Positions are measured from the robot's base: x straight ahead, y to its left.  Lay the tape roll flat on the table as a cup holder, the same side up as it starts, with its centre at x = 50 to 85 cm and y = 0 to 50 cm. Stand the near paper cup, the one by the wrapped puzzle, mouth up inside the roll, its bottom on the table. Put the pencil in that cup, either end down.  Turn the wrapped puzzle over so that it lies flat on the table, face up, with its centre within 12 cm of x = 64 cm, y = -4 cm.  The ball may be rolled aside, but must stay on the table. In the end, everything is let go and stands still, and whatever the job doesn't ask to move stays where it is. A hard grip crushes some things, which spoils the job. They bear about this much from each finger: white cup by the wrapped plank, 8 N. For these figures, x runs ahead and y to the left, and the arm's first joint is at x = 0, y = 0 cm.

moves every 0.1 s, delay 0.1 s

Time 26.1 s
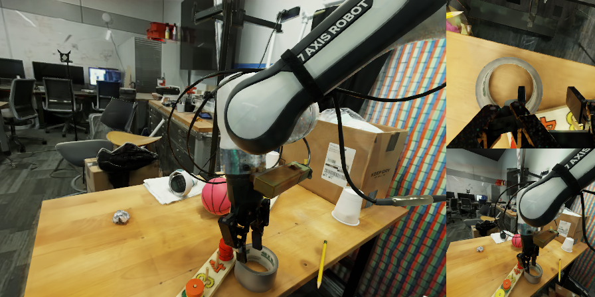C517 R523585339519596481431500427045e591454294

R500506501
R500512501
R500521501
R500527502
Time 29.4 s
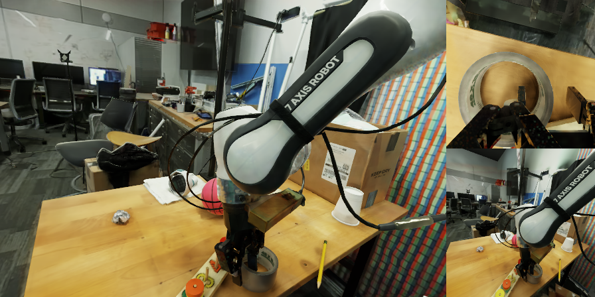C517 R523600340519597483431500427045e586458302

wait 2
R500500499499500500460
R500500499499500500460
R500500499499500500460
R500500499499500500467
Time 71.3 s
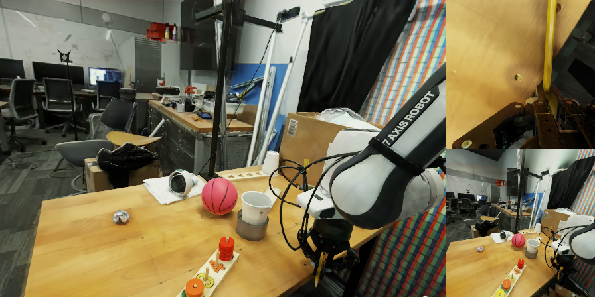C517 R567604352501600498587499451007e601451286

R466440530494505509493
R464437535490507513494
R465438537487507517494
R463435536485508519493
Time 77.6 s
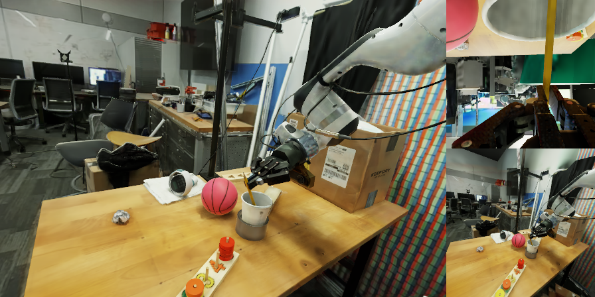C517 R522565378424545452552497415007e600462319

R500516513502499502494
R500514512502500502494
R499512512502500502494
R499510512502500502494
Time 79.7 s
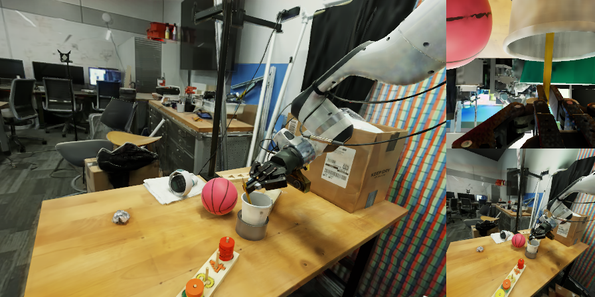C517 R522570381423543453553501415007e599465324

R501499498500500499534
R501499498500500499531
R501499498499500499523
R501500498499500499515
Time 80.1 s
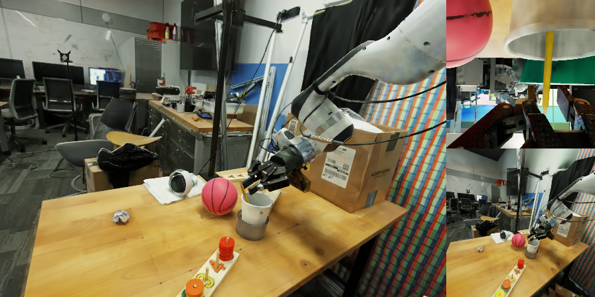C517 R522569382423544453553501415034e599465324

R501500498499500499507
R501501498
hold
hold
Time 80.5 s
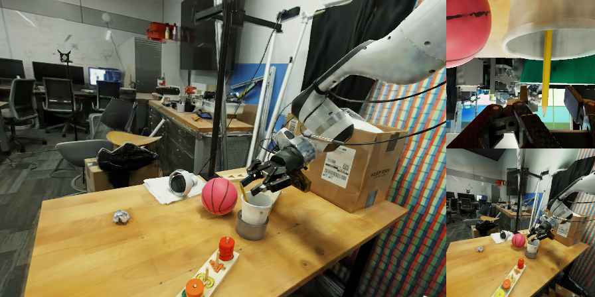C517 R522569381423543453553500415041e599464324

hold
hold
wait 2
R505497502
R509493505
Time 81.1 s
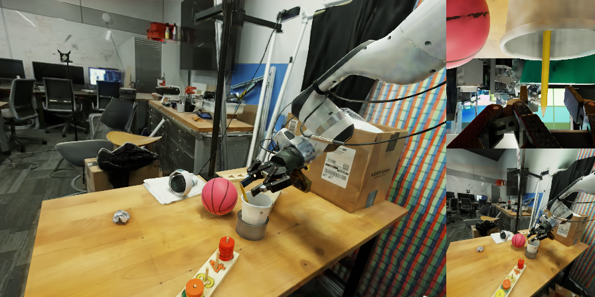C517 R522569381424544453553500415041e600464323

R518486511
R525479516501500499500
R530471519502500496500
R532464520504499493500
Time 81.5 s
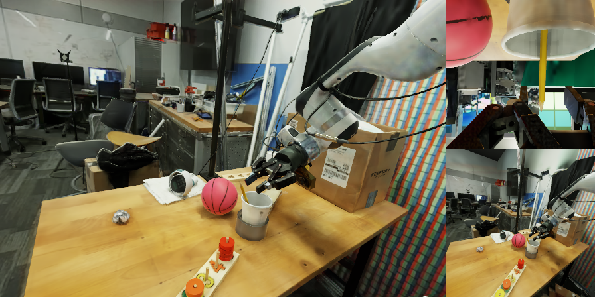C517 R528567384425547455552500414041e601463321

R530458519507499489500
R528453517509498485500
R523458513508499486500
R518465510507499487500
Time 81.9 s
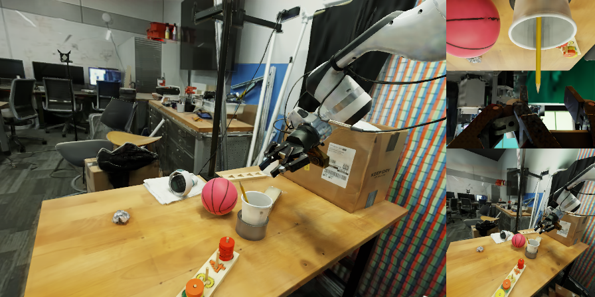C517 R537555390432561459552501415041e603459314

R510480506504499492500
R504493504501499496500
R500501504
R499505504
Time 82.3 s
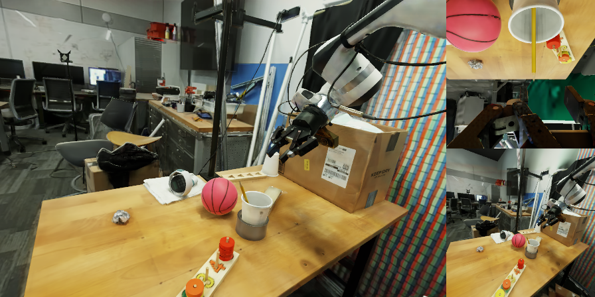C517 R540549391437567462552501415041e604456308

R499505504
R499505504
R498504504
R498503504
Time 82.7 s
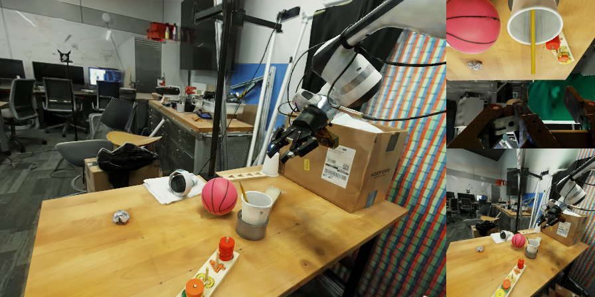C517 R540550391437567461552500415041e604457309

R498501504
R499499503
R500498501
R501497499
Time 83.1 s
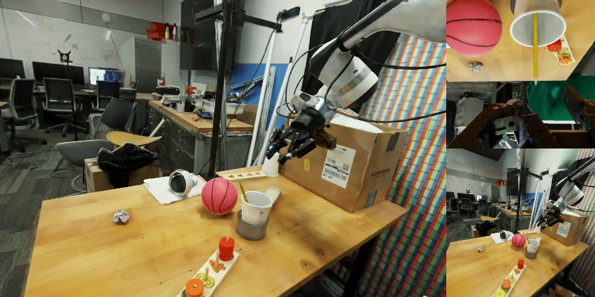C517 R540551392437567461552500415041e603457311

R501497498
R501498497
R501498498
R500499498
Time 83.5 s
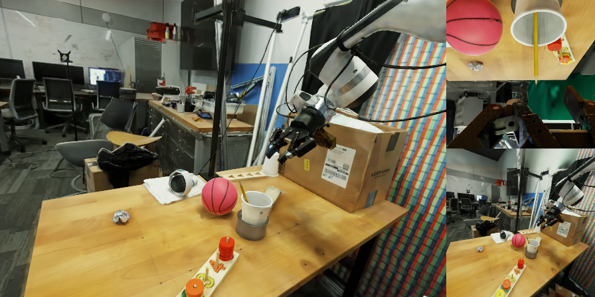C517 R540550392437567460553499415041e603457311

hold
hold
hold
hold
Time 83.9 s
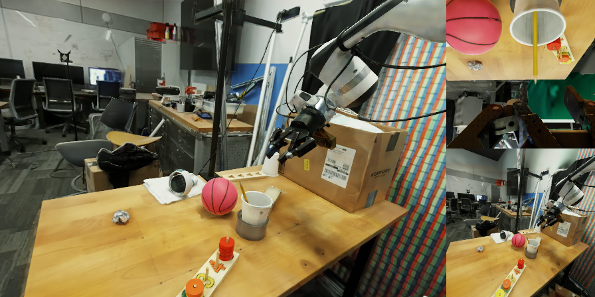C517 R540550392437567460553499415041e603457311

hold
hold
hold
hold
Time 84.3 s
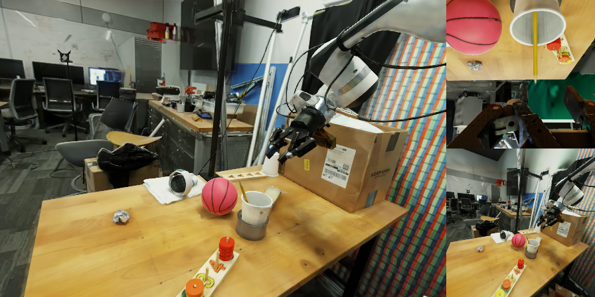C517 R540550392437567460553499415041e603457311

hold
hold
hold
hold
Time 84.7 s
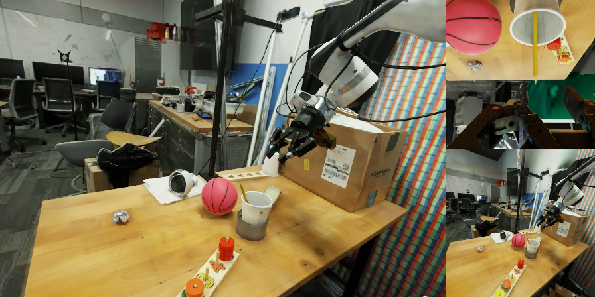C517 R540550392437567460553499415041e603457311

done
